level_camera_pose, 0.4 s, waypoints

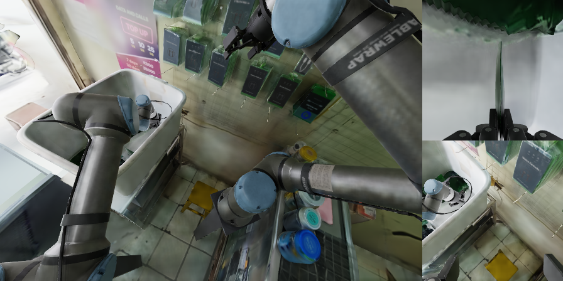R 129 227 515, -20 88 43, 92 2 40, 88. L -230 926 765, 12 96 26, 40 -29 87, 9. Camera 663, 15 80 59, 98 -19 0
R532557379480588543592502540088 L443731441512596526540471587009

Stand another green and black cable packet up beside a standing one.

L439730435511597522540475588000
